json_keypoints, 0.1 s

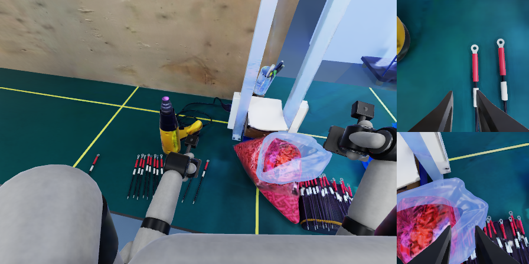R 461 -350 258, 67 -23 -70, -38 -92 -6, 25. L 516 86 47, 55 -16 -82, -29 -96 -1, 25. Base. Camera 66 60 690, 70 -1 -71, 1 -100 2
{"right": {"points": [379.8, -321.9, 342.5, 469.3, -328.9, 259.7, 451.9, -370.5, 256.8]}, "left": {"points": [449.5, 105.1, 145.3, 509.1, 64.3, 46.9, 522.2, 107.2, 47.3]}, "base": [0.0, 0.0, 0.000]}

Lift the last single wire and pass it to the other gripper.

{"right": {"points": [385.9, -302.2, 337.5, 475.3, -303.2, 254.4, 459.8, -345.8, 250.6]}, "left": {"points": [445.0, 119.9, 160.3, 505.3, 77.8, 62.6, 518.6, 121.8, 62.8]}, "base": [0.0, 0.0, -0.002]}
